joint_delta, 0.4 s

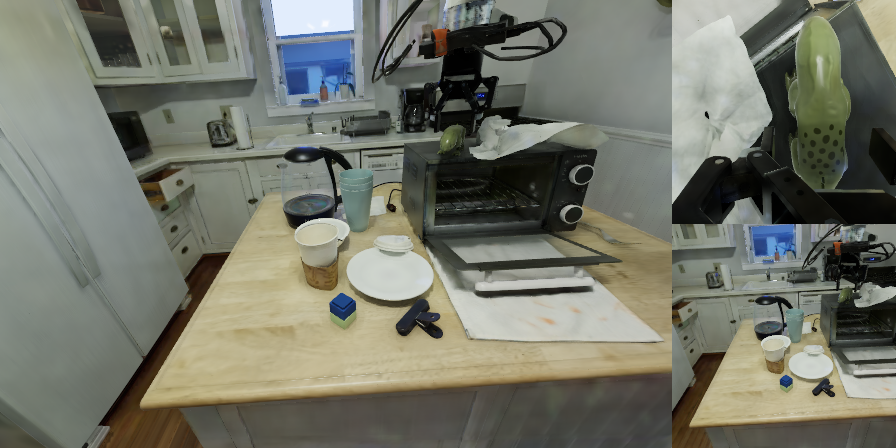R joints -4 32 -14 -76 7 106 58, 686 -180 255, -2 0 -100, 96 27 -2, 70. Camera 379 407 350, 71 -53 -46, -63 -77 -7

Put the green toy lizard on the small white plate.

R503493501460501542497499
